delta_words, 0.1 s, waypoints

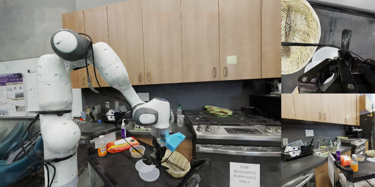R 73 394 569, -7 100 7, -64 2 -77, 12. Camera 495, 0 4 100, 100 5 0

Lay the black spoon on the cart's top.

R left 45 down 7 near 17 tipaway 5 cw 8 tipleft 5 close 12
